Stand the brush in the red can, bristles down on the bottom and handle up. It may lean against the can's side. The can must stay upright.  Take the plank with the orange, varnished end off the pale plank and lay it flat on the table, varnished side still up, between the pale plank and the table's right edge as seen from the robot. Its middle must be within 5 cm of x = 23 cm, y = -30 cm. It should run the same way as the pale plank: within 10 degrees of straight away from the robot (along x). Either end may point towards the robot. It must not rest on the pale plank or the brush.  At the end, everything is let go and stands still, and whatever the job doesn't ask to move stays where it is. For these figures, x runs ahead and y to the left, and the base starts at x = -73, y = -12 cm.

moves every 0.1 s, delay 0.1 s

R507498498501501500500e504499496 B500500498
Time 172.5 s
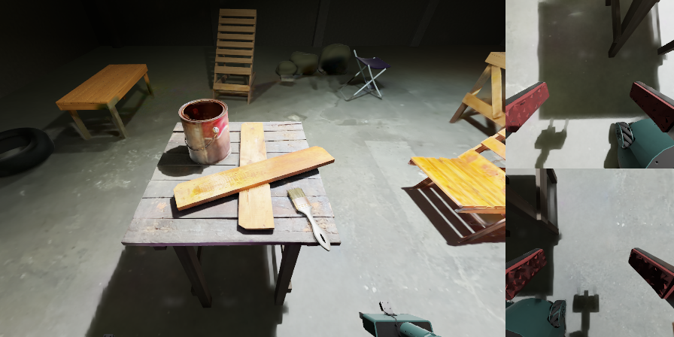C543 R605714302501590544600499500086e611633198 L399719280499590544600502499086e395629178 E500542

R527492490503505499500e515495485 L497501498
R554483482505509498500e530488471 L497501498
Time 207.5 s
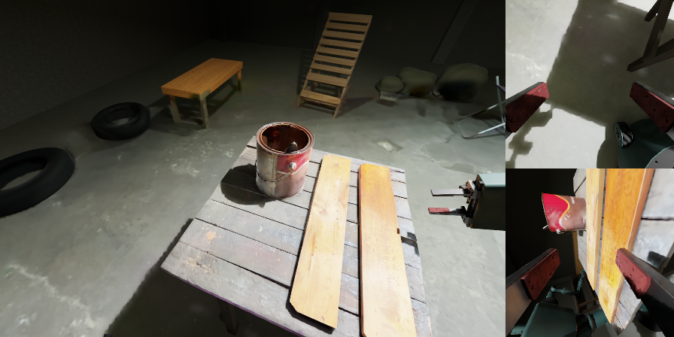C542 R614606340412537531535593488058e619543292 L397716284499590544600502498086e392627182 E500542

hold
hold
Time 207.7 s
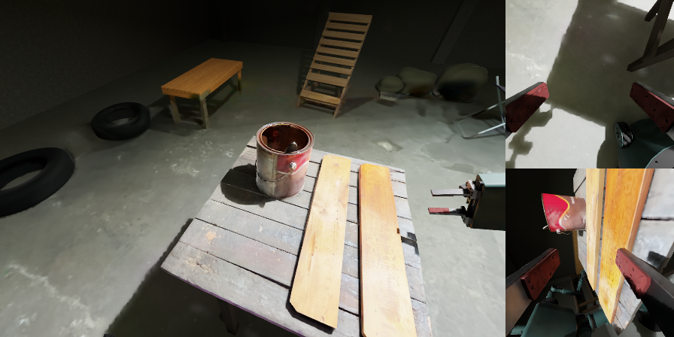C542 R614606340412537531535593488058e619543292 L397716284499590544600502498086e392627182 E500542

hold
hold
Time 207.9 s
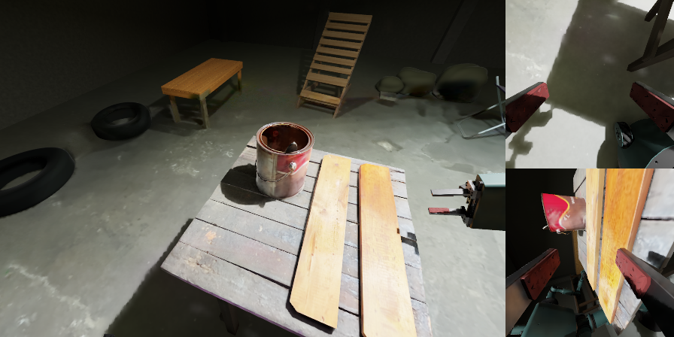C542 R614606340412537531535593488058e619543292 L397716284499590544600502498086e392627182 E500542

hold
hold
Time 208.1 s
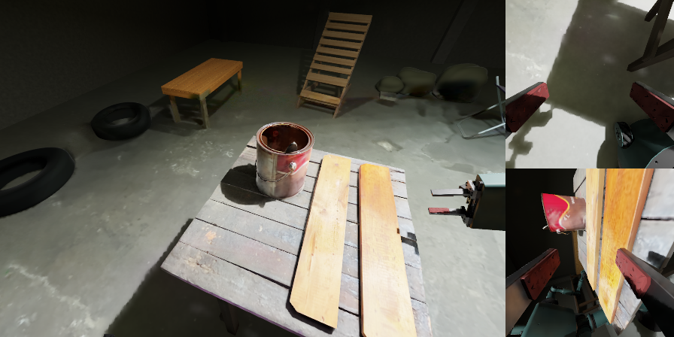C542 R614606340412537531535593488058e619543292 L397716284499590544600502498086e392627182 E500542

hold
hold
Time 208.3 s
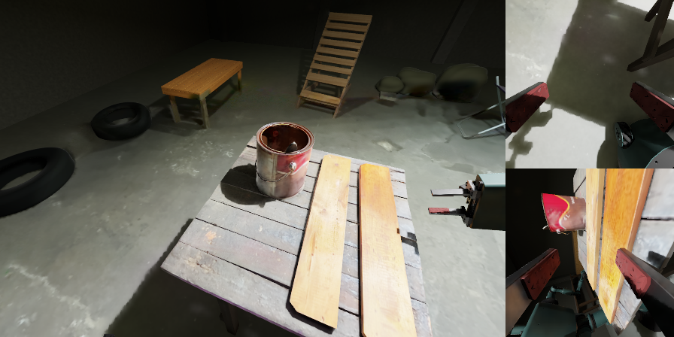C542 R614606340412537531535593488058e619543292 L397716284499590544600502498086e392627182 E500542

done
